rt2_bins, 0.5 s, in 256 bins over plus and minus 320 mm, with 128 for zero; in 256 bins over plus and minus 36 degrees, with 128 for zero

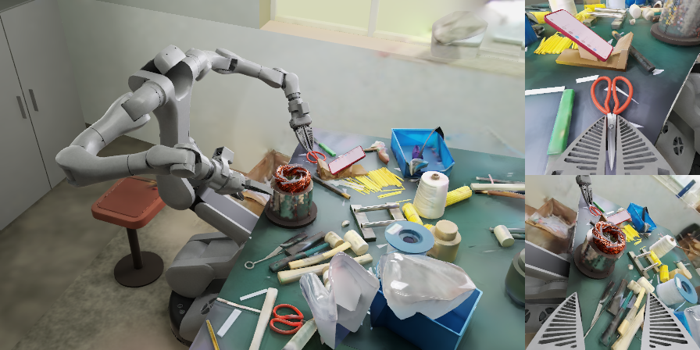R 418 -237 252, 40 61 -68, 89 -7 46, 110. L 407 473 22, 48 -52 -71, -74 -67 0, 14. Camera 899 -1457 1226, -29 77 -56, 94 35 0

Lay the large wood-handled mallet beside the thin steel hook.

0 128 128 128 128 128 128 17 128 128 128 128 128 128 163
